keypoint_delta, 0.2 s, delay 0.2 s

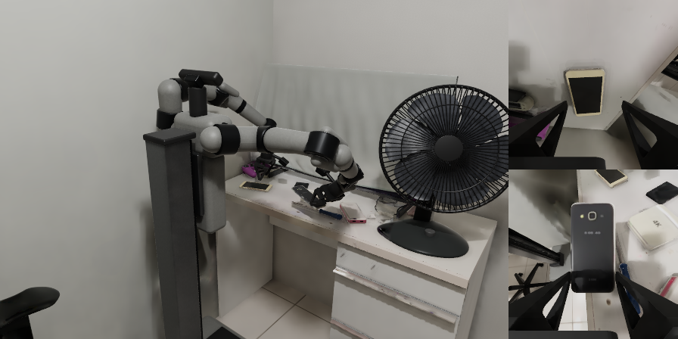R 252 629 1354, -55 70 45, 72 13 68, 72. L 42 642 1674, -15 99 -3, -34 -8 -94, 88. Camera 715, 0 34 94, 100 0 0

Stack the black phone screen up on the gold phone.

R500491504521491541464483483 L509482496512494476513507484
